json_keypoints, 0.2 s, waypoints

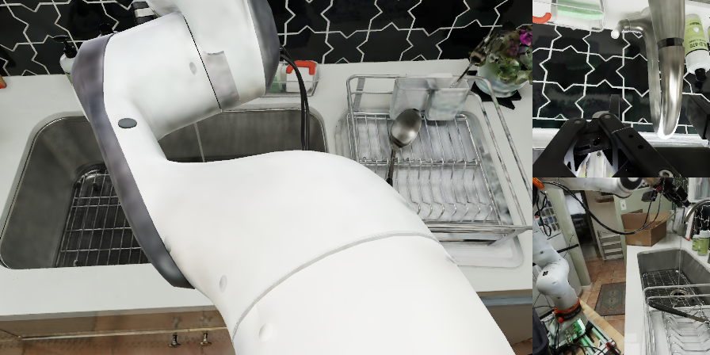R 568 -331 379, 56 -41 -72, 59 81 0, 64. Camera 129 -10 764, 36 -40 -84, -75 -66 -1
{"arm": {"points": [500.9, -282.1, 465.5, 542.9, -365.0, 378.7, 592.5, -296.9, 378.5]}}

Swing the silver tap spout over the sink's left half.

{"arm": {"points": [530.2, -267.2, 449.6, 571.9, -350.1, 362.7, 621.7, -282.2, 362.6]}}
